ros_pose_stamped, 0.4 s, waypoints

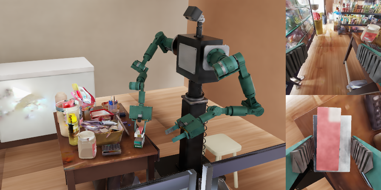R 410 93 106, 17 29 -94, 86 -50 0, 55. L 362 466 248, 94 -1 -35, -1 -100 2, 80. Camera 937 1617 948, -32 -88 -34, -94 34 0
right_pose: {position: {x: 0.4101, y: 0.0931, z: 0.1057}, orientation: {x: -0.854, y: -0.491, z: -0.149, w: 0.087}}
right_gripper: {position: 0.0549}
left_pose: {position: {x: 0.3619, y: 0.4659, z: 0.2483}, orientation: {x: 0.822, y: 0.004, z: 0.570, w: 0.011}}
left_gripper: {position: 0.0800}

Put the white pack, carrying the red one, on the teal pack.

right_pose: {position: {x: 0.4091, y: 0.0954, z: 0.1002}, orientation: {x: -0.855, y: -0.489, z: -0.152, w: 0.087}}
right_gripper: {position: 0.0503}
left_pose: {position: {x: 0.3619, y: 0.4660, z: 0.2483}, orientation: {x: 0.822, y: 0.003, z: 0.570, w: 0.011}}
